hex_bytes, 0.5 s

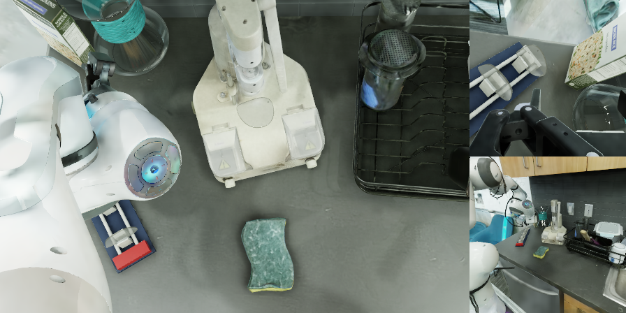R -320 764 366, -52 63 58, 26 -53 81, 82. Camera 888, -10 95 31, 99 10 0

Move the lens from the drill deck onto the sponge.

68681E65884380635E14F
